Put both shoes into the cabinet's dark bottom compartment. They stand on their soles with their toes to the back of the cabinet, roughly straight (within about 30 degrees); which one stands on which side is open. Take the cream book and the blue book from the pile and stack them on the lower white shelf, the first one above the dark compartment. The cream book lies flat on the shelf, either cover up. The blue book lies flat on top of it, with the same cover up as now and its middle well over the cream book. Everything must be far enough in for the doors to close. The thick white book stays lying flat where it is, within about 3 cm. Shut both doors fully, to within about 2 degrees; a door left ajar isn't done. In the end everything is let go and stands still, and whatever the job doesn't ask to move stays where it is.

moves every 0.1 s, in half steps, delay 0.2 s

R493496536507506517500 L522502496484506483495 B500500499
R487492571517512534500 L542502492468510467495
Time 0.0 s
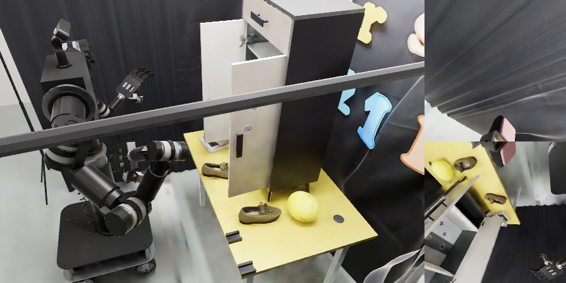C538 R428727503502600500471501596117e426738456 L377773742589537526514532406122e273777722 E500541

R490484610523520555500 L560496489452514452500
R493476640527528571500e472562550 L575494487438516437500
R510480647526530575500e462566556 L569486492436512435500
R528484644523532578500 L564478494436512435500
R546492639521534577500 L554474502437508433500
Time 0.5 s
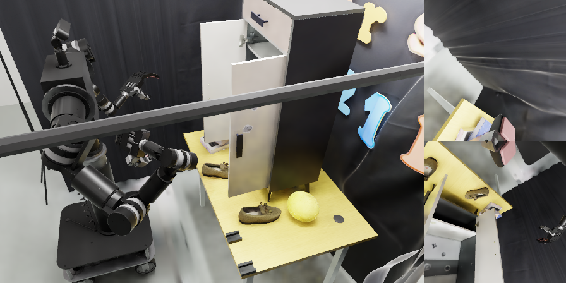C538 R426722530458588524497473596117e421748465 L393772738600500505505483402117e281778724 E500541

R560502635517536576500 L543472509435502432500
R571522626513538575500 L532472518436500435500
R580538618511540574500 L524470526437496433500
R583556606508540571500 L512476535437490433500e516504474
R586572597505540566500 L502480542438488435500e511504470
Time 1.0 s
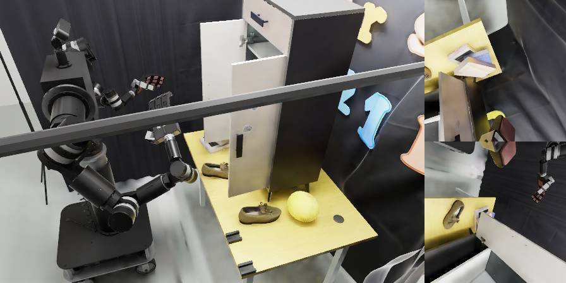C538 R444722568426533559554476581117e406765483 L405764740578441521469434432117e291779723 E500541

R582588587502540563500 L489490549438484434500
R577602577499542558500 L482498553438480434500
R568614564498544556500 L474512553440476436500
R561622554496544555500 L465522554440472436500
R549634540493546552500 L460536549439468438500
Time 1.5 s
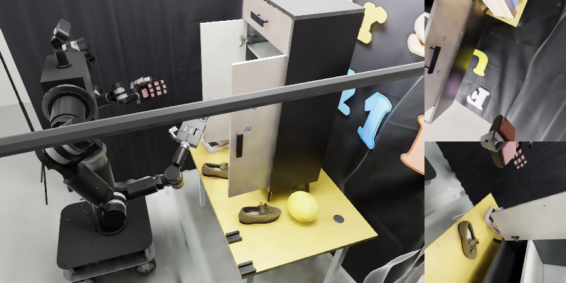C538 R468745592451491587585519550117e387774499 L403760753523434572430438466117e295779715 E500541

R536642527489546549500 L456546543439466440500
R517648513488548548500 L455562530438464442500
R504650501486548546500 L454574520438460444500e509494436
R481646486483550543500 L463584499435458445500e515492429
R466642473480552540500 L470592483433458446500
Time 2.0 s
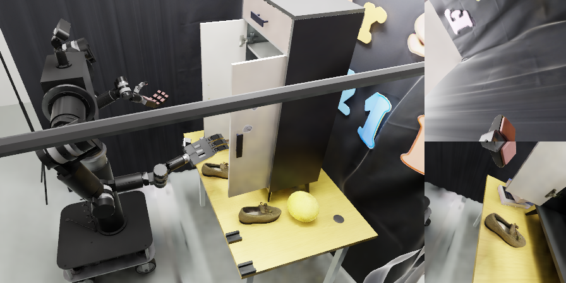C538 R480785599503488599577563506117e366775515 L390773765466492594411470466117e297779703 E500541

R444630458480552540500 L482590463434460451500
R429620445476552537500 L487592446430458454500
R412596431474554532500e436478526 L501584427428458455500
R399574421471554527500e443480522 L512574414427458457500
R389546418470554522500 L522556400426458461500
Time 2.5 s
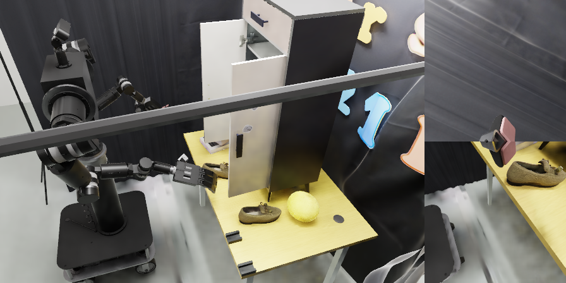C538 R467821586553519583539581457117e345768532 L384799755449569552420483443117e302775686 E500541

R384524413469552520500 L531542390426458463500
R379498415470552516500 L544518384423460464500e528482471
R379476417469550512500e483504493 L547498379421462465500e523486478
R408470439477538508500 L556470385421462465500
R435470459484526504500 L558450386418464469500
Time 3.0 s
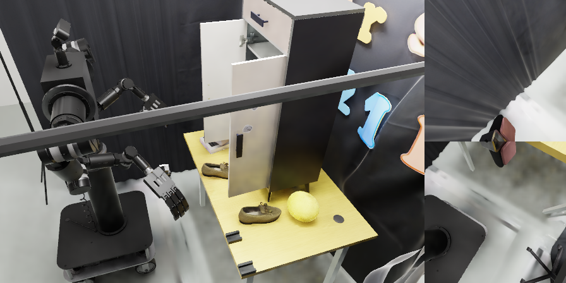C538 R435828560579550535491566426117e332762538 L392810724477592469437461433117e310770673 E500541

R466484481491514502500 L548444412434474476500e519488487
R494498498e515518484 L534448441451482481500e503500503
Re513516483 L518474476478492489500
R504498501 L503496497
hold
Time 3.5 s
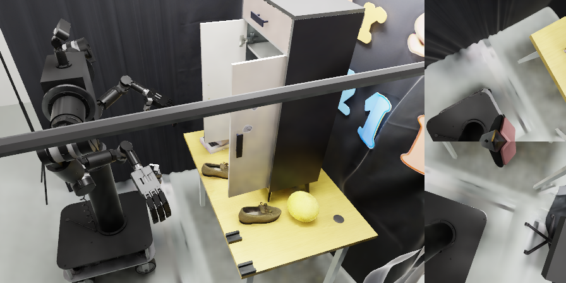C538 R423824553582555515476558422117e332764536 L404798700510557419441438449117e315765668 E500541

hold
hold
B505502501
B509504503
B514506504
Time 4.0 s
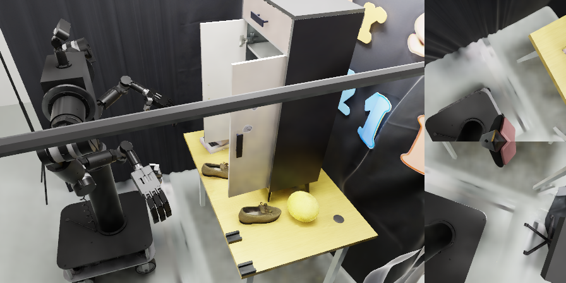C538 R424824553582555515476558422117e333764536 L405798700511557419441438449117e315765668 E500541

B518508505
B519509505
B520509505
B520509506
B520509506
B520509506
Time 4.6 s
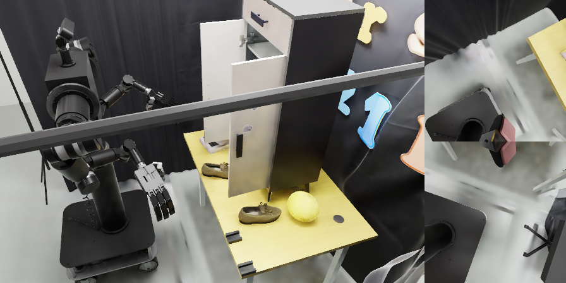C538 R428824557582555516476558422117e337764539 L408798703511557419441438448117e319765671 E500541

B520509506
B520509506
B520509506
B520509506
B520510506
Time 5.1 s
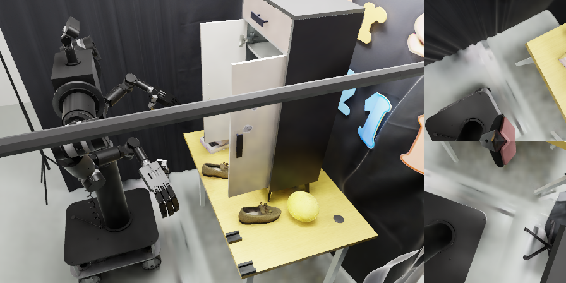C538 R433824562582555517477558421117e342764543 L411798708512557419442438448117e322765675 E500541

B520510506
B520510506
B520509506
B520509506
B520509506
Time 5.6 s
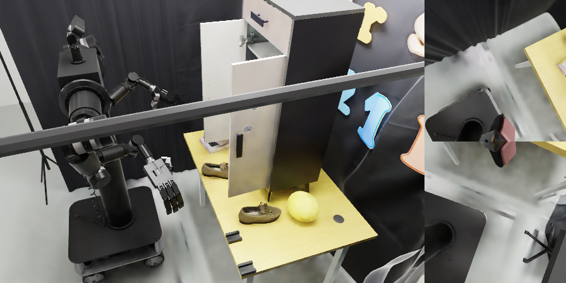C538 R438824567582555518478558421117e348764548 L415798714513557419442438447117e326765679 E500541

B520509506
B520509506
B520509506
B520509507
B520509506
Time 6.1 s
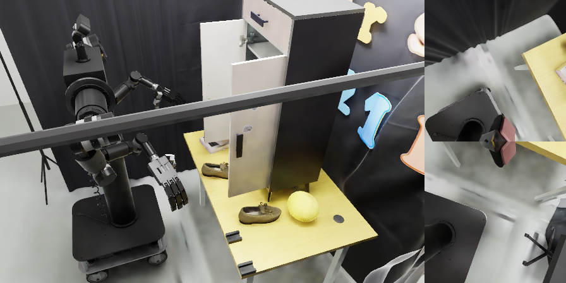C538 R443824573581555519479558421117e353764552 L418798719514557419443438446117e330765683 E500541

B520510506
B520510506
B520510506
B520509506
B520509507
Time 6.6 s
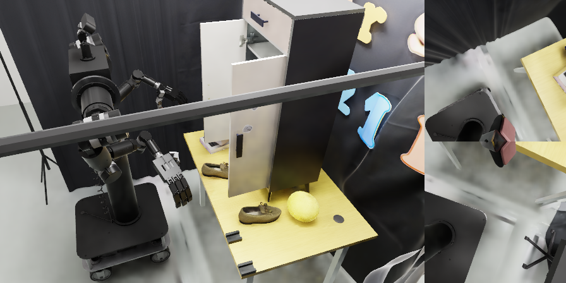C538 R448824578581555520480558421117e358764557 L421798724515557419444438446117e333765687 E500541

B520509507
B520509506
B520509506
B520509506
B520509506
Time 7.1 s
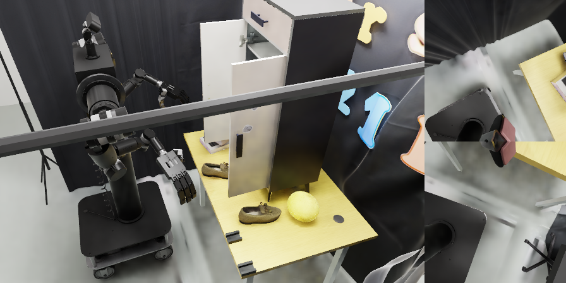C538 R453824584581555521481558420117e364764561 L424798729516557419444438445117e337765691 E500541

B520509506
B520509506
B520509506
B520509506
B520510506
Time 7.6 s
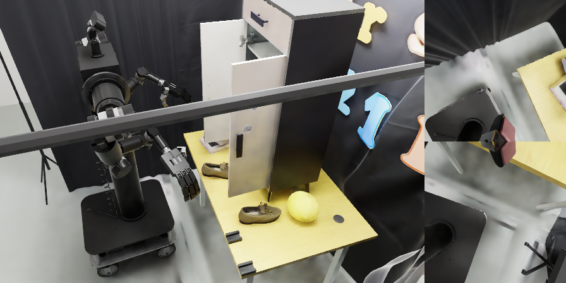C538 R458824590581555522482558420117e369764566 L427798735517557420445438444117e340765695 E500541

B520510506
B520510507
B520509507
B520509506
B520509506
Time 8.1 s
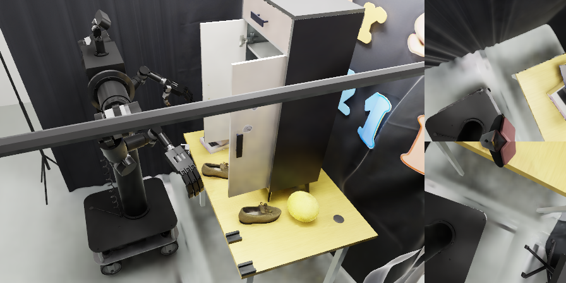C538 R462824596580555523483558420117e374764570 L430798740518557420446438443117e344765700 E500541

B520509506
B520509506
B520509506
B520509506
B520509506
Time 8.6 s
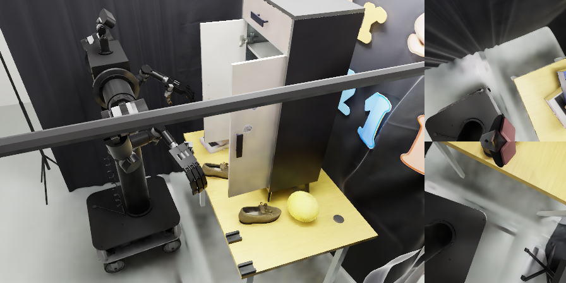C538 R467824601580555524484558420117e379764575 L433798746519557420446438443117e347765704 E500541

B520509506
B520509506
B520509506
B520509506
B520509506
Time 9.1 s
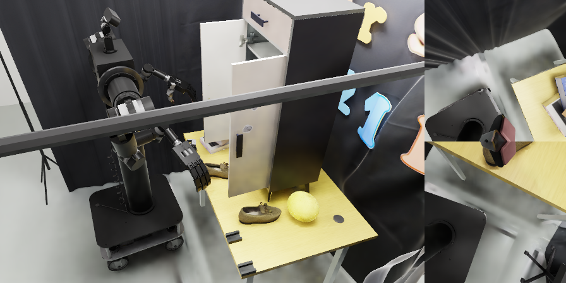C538 R472824607580555525485558420117e384764580 L436798751520557420447438442117e351765708 E500541

B520509506
B520509506
B520509506
B521509506
B521509506
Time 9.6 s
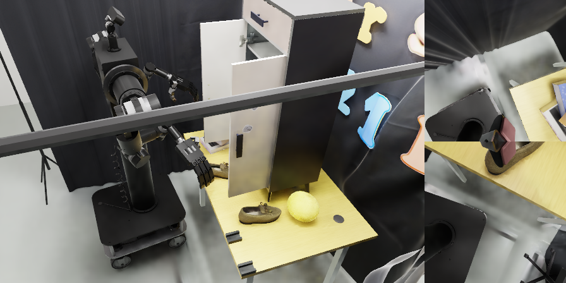C538 R476824613579555526486558419117e388764585 L438798756521557421448438441117e354765713 E500541

B521509507
B520509507
B520510506
B520509506
B520509506
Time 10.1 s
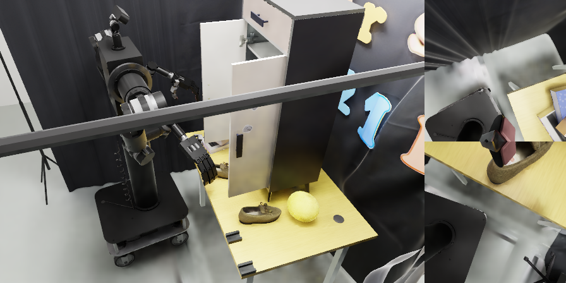C538 R481824619579555527487558419117e393764590 L441798762522557421449438441117e357765717 E500541

B520509506
B520509506
B520509506
B520509506
B520509506
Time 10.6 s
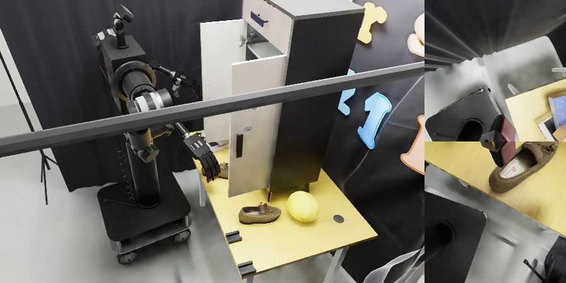C538 R485824625579555528488558419117e398764595 L444798767523557421449438440117e360765722 E500541

B520509506
B520509506
B520509507
B520509506
B520509506
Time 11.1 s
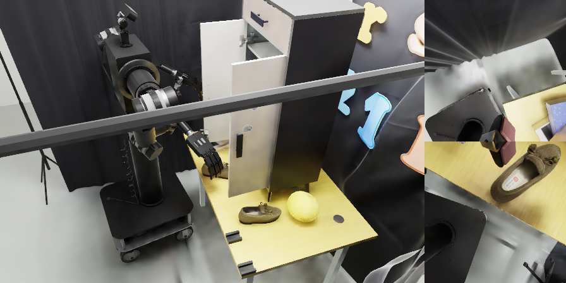C538 R489824631578555529489558419117e403764600 L446798773524557421450438440117e363765726 E500541

B520509506
B516507505
B511505504
B507504502
hold
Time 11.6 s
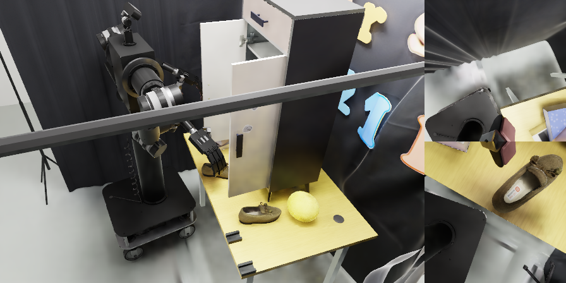C538 R493824637578555530490558419117e407764604 L449798778525557422451438439117e366765731 E500541

hold
hold
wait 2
R505522503
R508544506502498501500
R508560506
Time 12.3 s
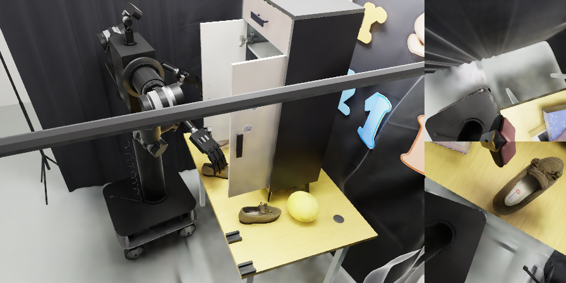C538 R494825639578555530490558419117e409765605 L449798779525557422451438439117e367765732 E500541

R506572505e545520496
R505566503e545520496
R506556501
R500558500
R500558500
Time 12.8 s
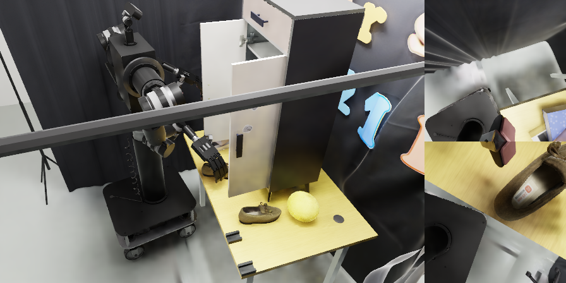C538 R496842640578555531491559419117e417768605 L449798779525557422451438439117e367765732 E500541

R500530500
R500504500
hold
hold
R500500500500500500460
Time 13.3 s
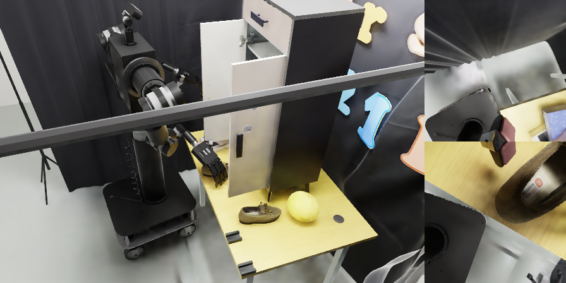C538 R496850640577555531491558419117e420768607 L449798779525557422451438439117e367765732 E500541

R500500500500500500460
R500500500500500500484
R500500500500500500481
hold
hold
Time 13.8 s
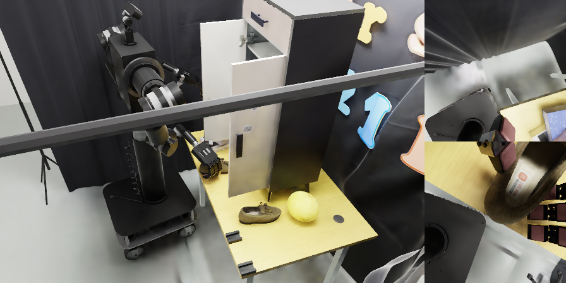C538 R496850640577555531491558419060e420768607 L449798780525557422451438439117e367765732 E500541

hold
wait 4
R501482498
R504464497500498500500
R512452486501490498500
R520442474502482496500
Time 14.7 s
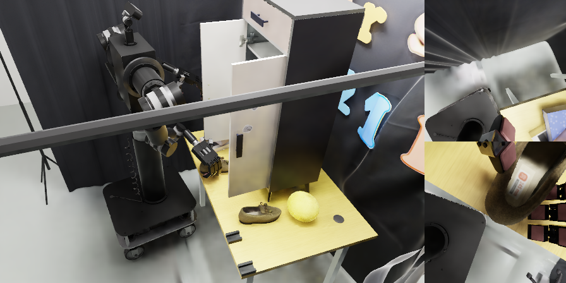C538 R496847640577555531491558419059e419769604 L449798780525557422451438439117e367765732 E500541

R527440465504478493500e481526409
R532438460505476494500e490528402
R536436456504474493500
R539434450504472493500
R537434449503474495500
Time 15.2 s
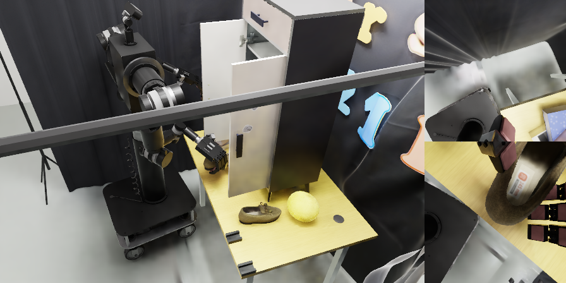C538 R503831632571552548510560421059e414773586 L449798780525557422451438439117e367765732 E500541

R537432449504478493500
R530444464502490496500
R521458473
R513478489
R504496497
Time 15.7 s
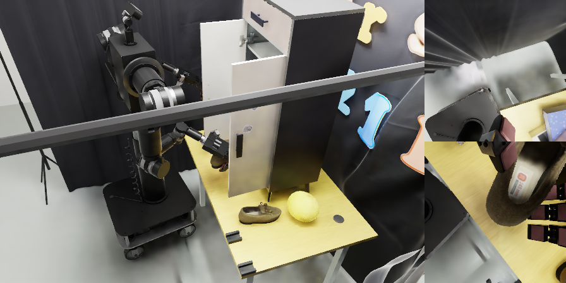C538 R512814621563548561527560425059e413775568 L449798780525557422451438439117e367765732 E500541

hold
hold
R520500510498502499500
R537502519
R560502528500506500500
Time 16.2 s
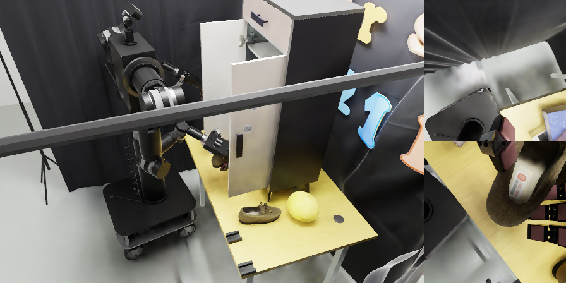C538 R514813620564548561526560425059e415775569 L449798780525557422451438439117e367765732 E500541

R577504535498508499500
R580502541498506499500
R579502538498506499500
R579502538499508497500
R579504538499508497500e565490562
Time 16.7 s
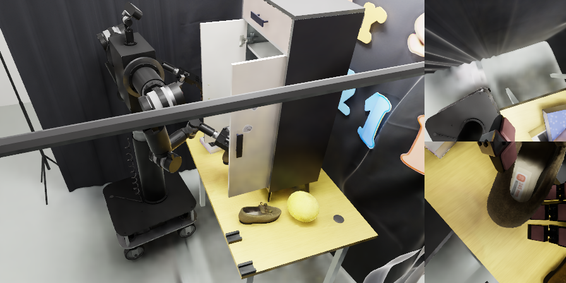C538 R532814629567549556522559422059e430777583 L449798780525557422451438439117e367765732 E500541

R569508533
R557512529
R544516523
R536518518
R518510509
